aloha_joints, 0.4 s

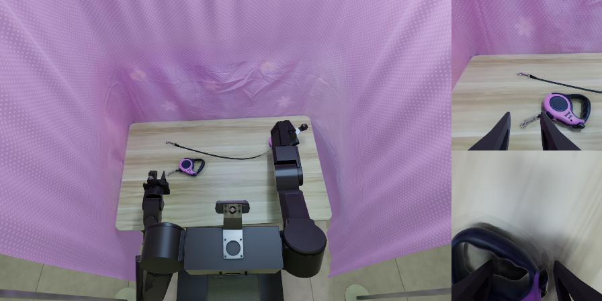R joints -59 4 6 -21 -28 -63 52, 610 -312 27, 12 -23 -97, -91 -42 -1, 59. L joints -14 -16 13 126 21 -1 -42, 364 305 184, 95 0 -31, 0 -100 0, 29. Camera -146 16 1289, 49 0 -87, -1 -100 -1
[-0.247, -0.274, 0.231, 2.204, 0.359, -0.021, -0.739, 0.29, -1.028, 0.068, 0.107, -0.370, -0.492, -1.091, 0.909, 0.59]

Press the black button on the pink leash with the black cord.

[-0.247, -0.274, 0.231, 2.204, 0.359, -0.021, -0.739, 0.30, -1.052, 0.065, 0.070, -0.298, -0.516, -1.066, 0.857, 0.60]
